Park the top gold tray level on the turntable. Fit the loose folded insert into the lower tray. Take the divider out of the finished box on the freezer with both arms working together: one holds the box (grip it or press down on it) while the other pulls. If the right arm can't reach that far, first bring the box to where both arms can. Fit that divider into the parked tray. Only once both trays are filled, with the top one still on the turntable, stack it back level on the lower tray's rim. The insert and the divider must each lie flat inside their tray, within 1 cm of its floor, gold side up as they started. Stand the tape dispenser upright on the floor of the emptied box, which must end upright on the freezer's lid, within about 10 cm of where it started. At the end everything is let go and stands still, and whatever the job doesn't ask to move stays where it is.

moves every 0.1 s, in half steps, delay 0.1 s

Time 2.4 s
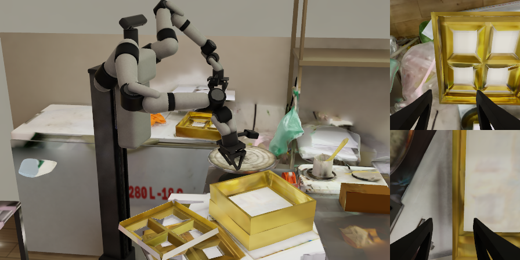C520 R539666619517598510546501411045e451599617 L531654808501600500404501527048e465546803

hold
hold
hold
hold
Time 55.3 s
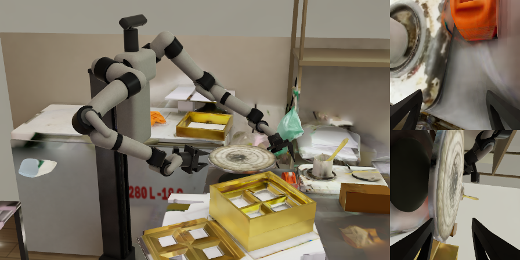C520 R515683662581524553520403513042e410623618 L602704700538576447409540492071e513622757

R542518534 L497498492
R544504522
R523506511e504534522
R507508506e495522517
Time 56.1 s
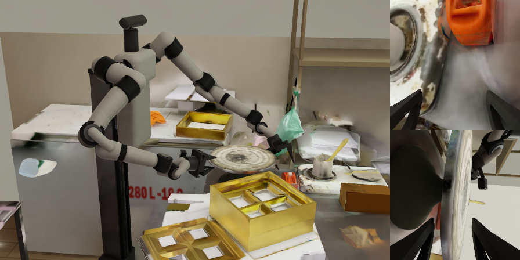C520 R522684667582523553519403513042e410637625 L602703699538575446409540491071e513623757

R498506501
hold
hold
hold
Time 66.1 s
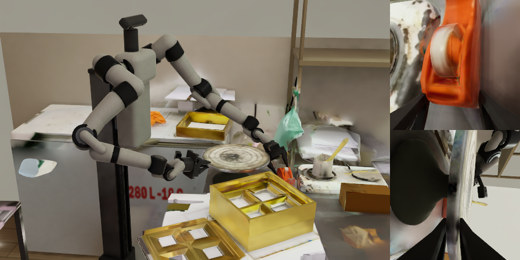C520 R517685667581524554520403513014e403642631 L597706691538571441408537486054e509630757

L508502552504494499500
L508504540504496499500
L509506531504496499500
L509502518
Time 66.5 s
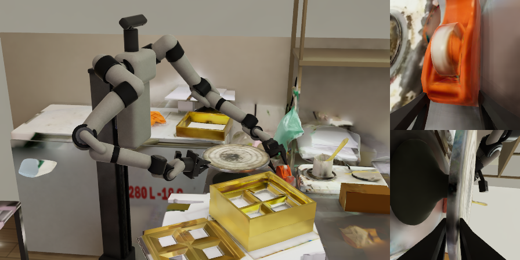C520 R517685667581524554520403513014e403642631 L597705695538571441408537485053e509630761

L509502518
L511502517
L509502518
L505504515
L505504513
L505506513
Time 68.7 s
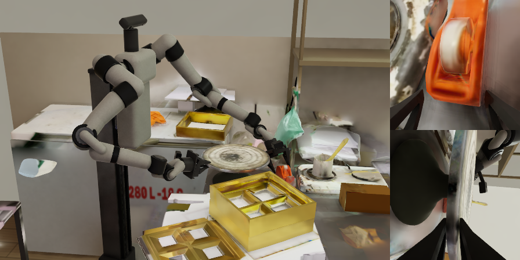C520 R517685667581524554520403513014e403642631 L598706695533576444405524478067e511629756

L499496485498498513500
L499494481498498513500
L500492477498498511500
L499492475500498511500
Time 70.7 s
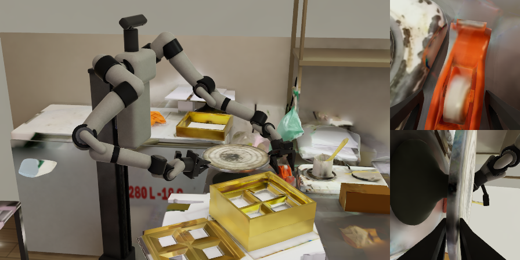C520 R517685667581524554520403513014e403642631 L599703684523579443404508472068e513624739

hold
hold
hold
hold
hold
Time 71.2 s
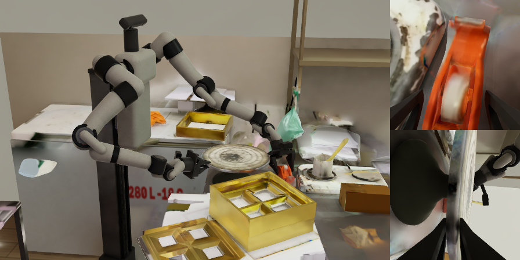C520 R517685667581524554520403513014e403642631 L599704684522579444404507473068e512624739

hold
hold
hold
hold
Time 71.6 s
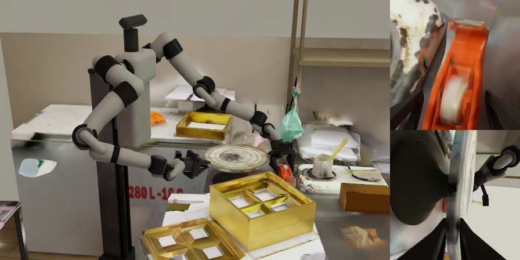C520 R517685667581524554520403513014e403642631 L599703684522579443404508473068e512624739

hold
L500498500500498500460
L501500502500498500460
L502502506502498499460
L505500507502498499460
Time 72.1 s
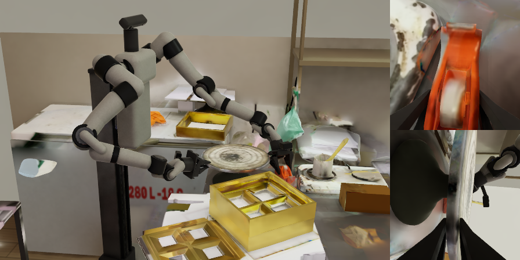C520 R517685667581524554520403513014e403642631 L598703683522579443404507473049e513624739

L502500506500498500460
L502500506500500500460
L502500506
hold
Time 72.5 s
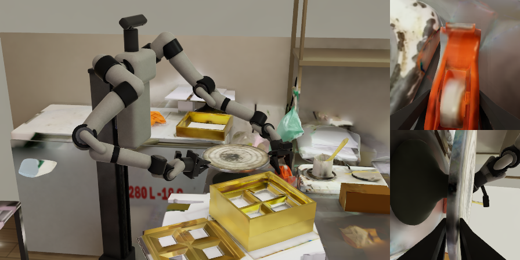C520 R517685667581524554520403513014e403642631 L598703683522579443404507473049e513623739

L501492508
L502484518
L505476526
L513468529
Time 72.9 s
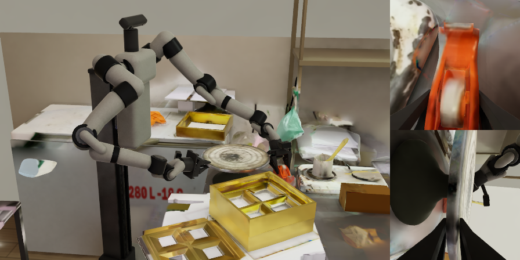C520 R517685667581524554520403513014e403642631 L596703685520579442404505474048e514621743

L518464525501496496490
L518460519500498494490
L515466505498500494490
L515472495
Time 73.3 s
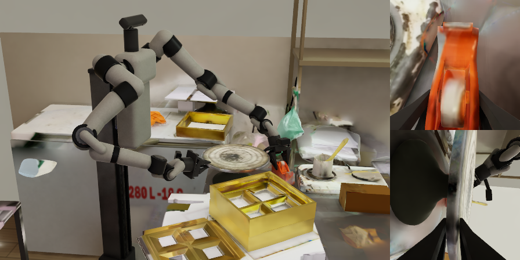C520 R517685667581524554520403513014e403642631 L596700691521580444404506473048e515618749

L512480491
L509482488
L509482488
L509482488
L507484489
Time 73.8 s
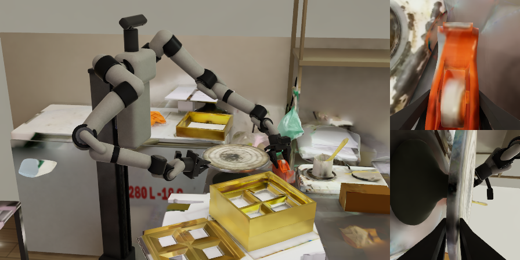C520 R517685667581524554520403513014e403642631 L597699691522580444404506472048e515618750

L505488492
L501494491
L501498496
hold
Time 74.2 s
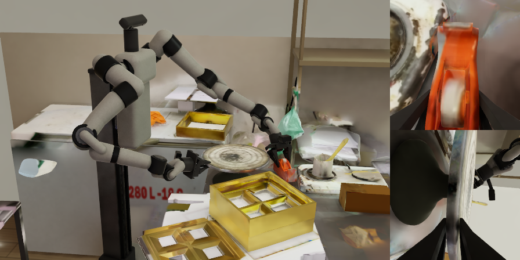C520 R517685667581524554520403513014e403642631 L598698690522580444404507472048e515617749

hold
hold
hold
L494486519
L488470536500496500490
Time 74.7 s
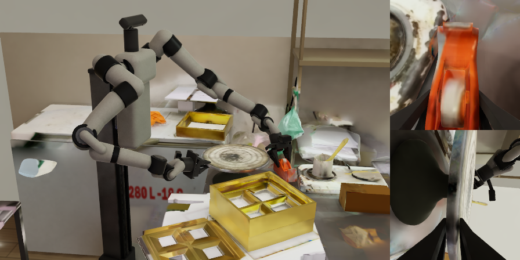C520 R517685667581524554520403513014e403642631 L597697689522579442404506472048e515616754

L485446569502492499490
Re494516517 L487436603504488499490
R504496499501500497490e495520521 L483430617504488499490
R506492500 L479428618504488501490
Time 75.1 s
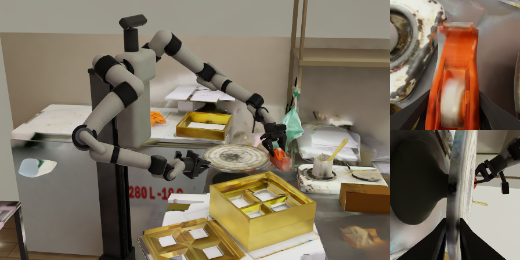C520 R517685666581524554520403513015e403643632 L592684701524578443405506468048e513610773

R515494499502500495490 L468434616504488501490
R522494496504500492490 L463436616504486501490
R526492497505500490490e519528523 L452452620504486501490
R527494499504500492490e519530527 L446462626504486501490
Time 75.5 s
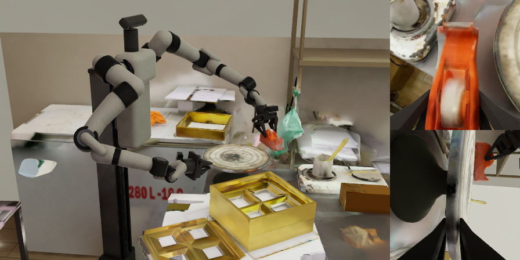C520 R520685664581521554518402512014e404645634 L584671721528579445408505461048e505597793

R526494501505500492490 L436476628503486501490
R527494499504500492490 L429486626501484502490
R518492502504500494490 L420502625503484503490
R508494505e503520525 L417510622503486503490
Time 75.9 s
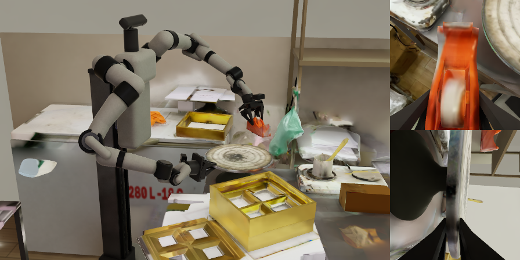C520 R524685663582518555515402510014e407649637 L570667742532579448412504453048e492582806

R503494509e498522529 L419510621503484501490
R503494509 L418508619501484502490
R503494509 L415508618501484504490
R503494509 L415508618501484504490
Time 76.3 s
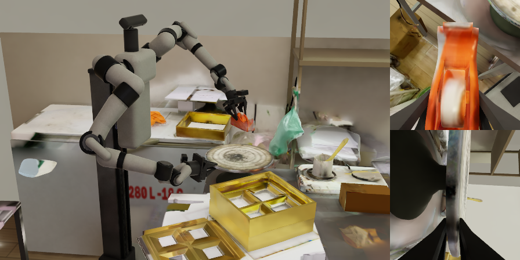C520 R524685663582517555514402510013e408651640 L554668764536579451416504445048e478569810

R503494509e498516524 L413506617501486504490
R503494509e500520528 L412506615503486503490
R504494511 L410506614501486504490
R502494510 L410506616501486504490
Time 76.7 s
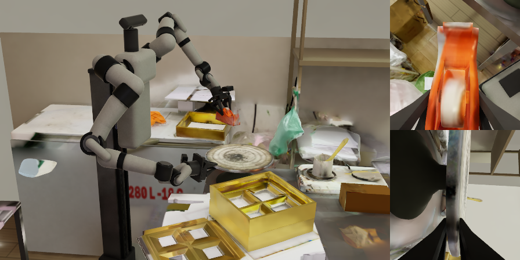C520 R524685663582517555514401509013e408653642 L537668783540579453422502437048e469559809

R502494510 L412508621503486503490e485468482
R502494510 L412508621503486503490e496478484
R502494510e500516523 L415514606502488506490
R502494510e500518528 L419518593502488506490
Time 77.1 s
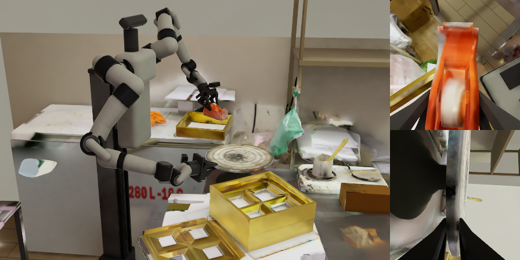C520 R524685663582517555514401510013e408654643 L522669804543579457427503431048e466556808

R502494510 L439536571501492504490
R501494508 L454556555501494504490
R501494508 L472580527
R501494508 L479590512
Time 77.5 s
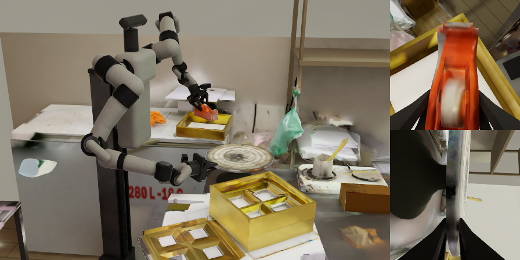C520 R524685663582517554514401509013e408655645 L514678816544580460430503429048e470563809

R501494508e501512521 L484590504
R501494508e503514525 L487584505
R503494508 L487562505
R501494508 L492542507
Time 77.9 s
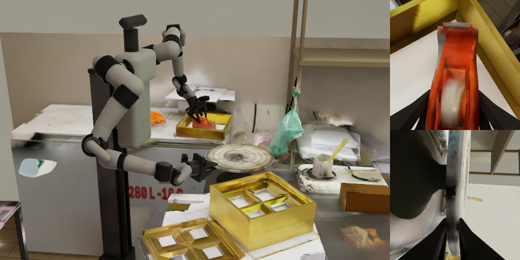C520 R524685663582517554514402510013e408656647 L512694815543581459430501429048e477576812

R501496508 L494526507
R501494508 L496520512
R501494508 L493510509
R501494508e502510516 L496506512
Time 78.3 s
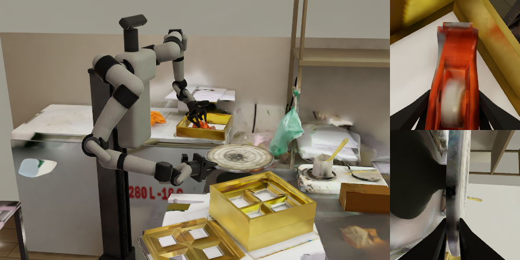C520 R524685663582517554514402510013e408657648 L513697815543580459430501429048e478580812

R501494508e502510516 L493506511
R501494508 L493506511
R501494508 L493506511
R501494508 L493506511
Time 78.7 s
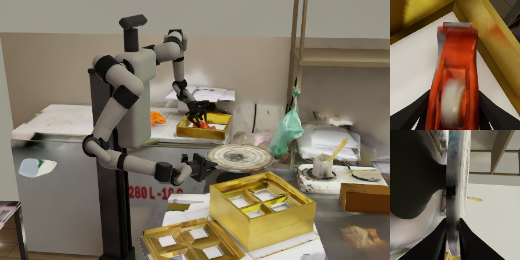C520 R524685663582517554514402510013e407657650 L513697815543580459430501429048e478580812

R501494508 L493506511
R501494508 L493506511
R496494508501504497490 L493506511
R489494506501508497490 L493506511
R486494503501512497490 L493506511
R485494499501512497490 L493506511
R485494495499512498490 L493506511
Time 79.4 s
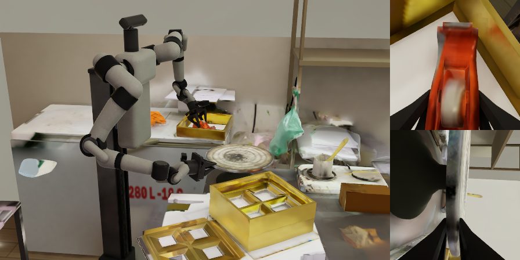C520 R522685664586517548515401508013e403658653 L513697815543580459430501429048e478580812

R485494495499512498490 L493506511
R487494494499512498490 L493506511
R490494495501512497490 L493506511
R496494499501512497490e488508536 L493506511
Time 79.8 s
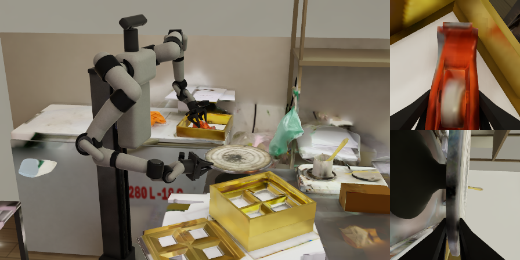C520 R520685663589517542515401507013e399659658 L513697815543580459430501429048e478580812

R501494502499512498490 L493506511
R506494504499514498490 L493506511
R510494505499514498490 L493506511
R512494509501514497490 L493506511
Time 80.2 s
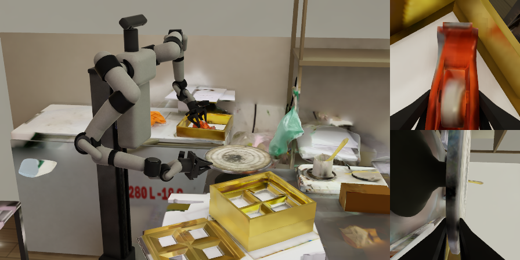C520 R520685664593517534516401507013e397660664 L513697815543580459430501429048e478580812

R511494513502514499490 L493506511
R510494516500512500490 L493506511
R509492514499512498490 L493506511
R508492510499506498490 L493506511
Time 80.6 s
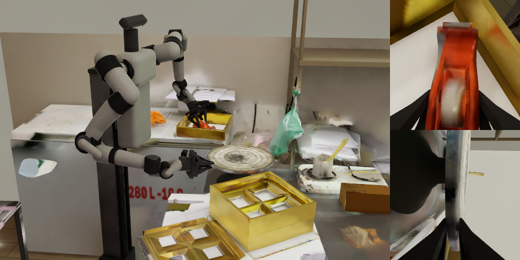C520 R521685665595517525516401505013e396661669 L513697815543580459430501429047e478580812

R505494507e499500503 L493506511
R504494505 L493506511
R504494505 L493506511
R502494506 L493506511
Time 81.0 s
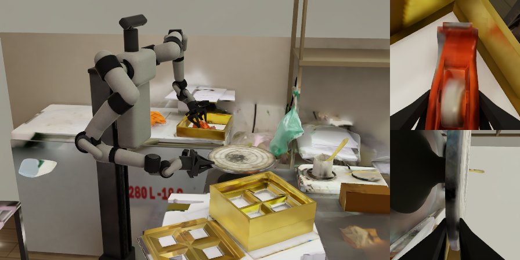C520 R522685666596517524516401505013e395661670 L513697815543580459430501429047e478580812

R502494506 L493506511
R502494506 L493506511
R502494506 L493506511
R502494506502498499528 L493506511501496502524
R502494506502498499528 L493506511503496501524
R502496506500498500524 L493506511503498501522
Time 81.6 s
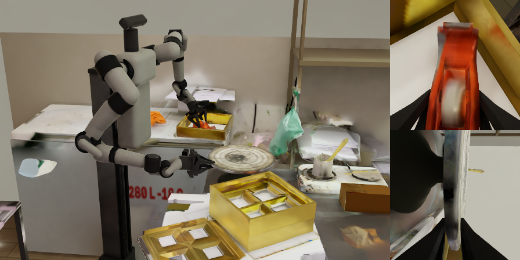C520 R523683665596515524514401505035e395661670 L514697815544580459431502428065e478580812

R496512508499498503505 L488506509501500504505
R494512507 L488506507
R495510504 L491502503
R496508501 L494502502
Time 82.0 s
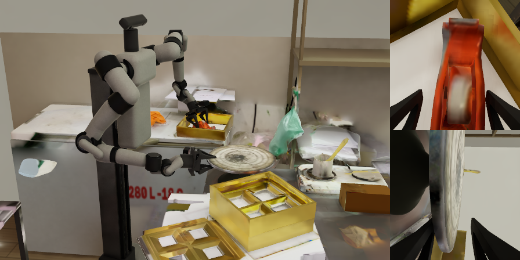C520 R523683666596515524514401505040e396661670 L513698816544580460431502428070e479581812

R493506498 L496502501
R486502497 L496500501
R468500493 L488480509
R453496487 L479458518
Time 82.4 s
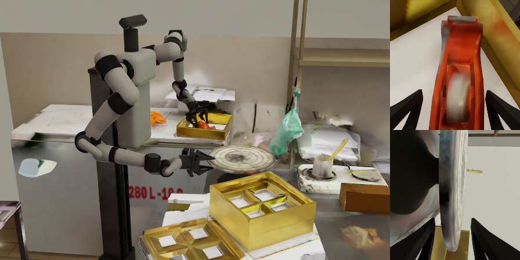C520 R520684665596516524515401505040e393660670 L512697817543581459430501428070e478579812

R450486484 L479434523
R455476482e457474482 L484422514
R465456474e463474473 L508416486
R473444472 L519418470
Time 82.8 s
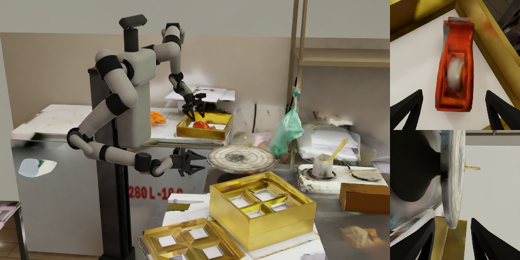C520 R511679660596515524514401504040e386656669 L509684819543581460431501428070e473568810

R478450476 L526416454
R482462485 L532410452
R489482493 L532422460
R496494501 L525442474
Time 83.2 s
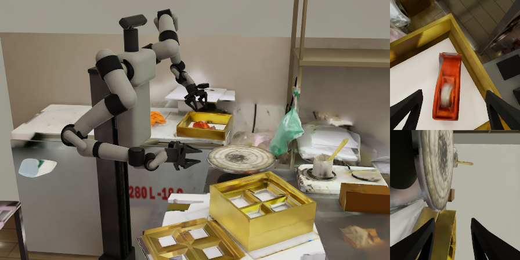C520 R508671655596515523514401505040e383654667 L514669809544580459431501428070e466555806

R499500504 L507474489
R499500504e501502508 L501490496
R499500504e501502508 L501496497
L501496497
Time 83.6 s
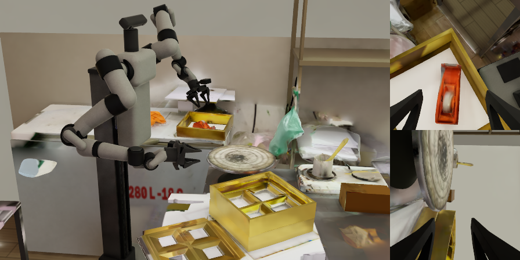C520 R508671656596515524515401505040e383654667 L514666808544581460431501427070e462551805

L501496497
L501498497
hold
hold
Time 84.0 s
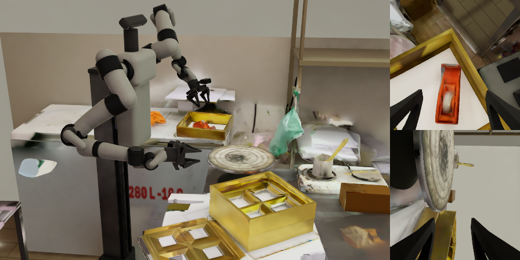C520 R508672656596516524515401505040e383654667 L514666808544581460431501428070e462551804

hold
hold
hold
hold
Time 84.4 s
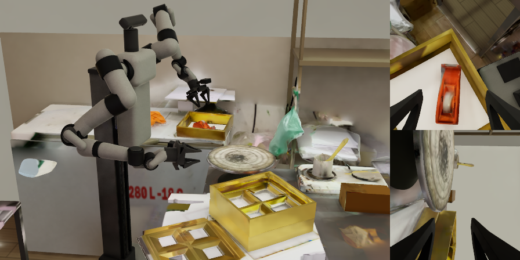C520 R508672656596516524515401505040e383654667 L514666808544581460431501428070e462551804

hold
hold
hold
hold
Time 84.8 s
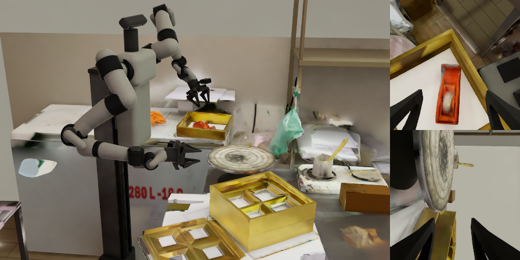C520 R508671656596516525515401505040e383654667 L514666808544581460431501428070e462551804

hold
hold
hold
hold
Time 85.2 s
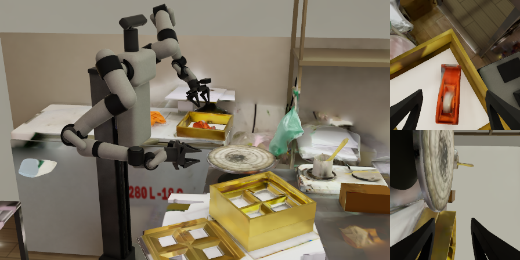C520 R508671656596516525515401505040e383654667 L514666808544581460431501428070e462551804

done
